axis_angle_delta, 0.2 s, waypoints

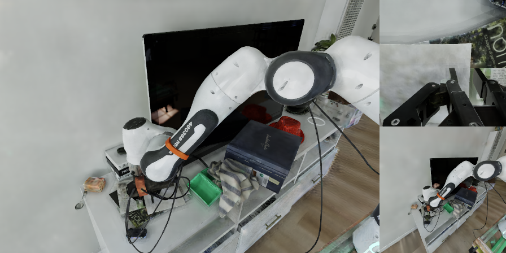R 504 477 49, -1 -3 -100, 11 99 -3, 28. Camera -54 601 727, 75 -39 -53, -45 -89 2

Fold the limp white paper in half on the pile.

position: 0.7 0.1 -1.0; rotation: 0.63 -0.30 0.72 2.3; gripper: 2.8
